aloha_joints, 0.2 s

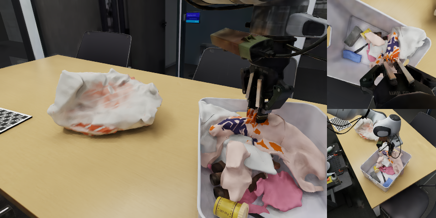R joints -16 26 -5 -98 2 124 18, 624 -235 173, 0 0 -100, 63 77 0, 26. Camera 155 -322 409, 72 52 -46, 59 -81 -1
[-0.282, 0.448, -0.091, -1.704, 0.028, 2.160, 0.307, 0.32]

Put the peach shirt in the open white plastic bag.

[-0.289, 0.447, -0.087, -1.709, 0.034, 2.157, 0.298, 0.00]
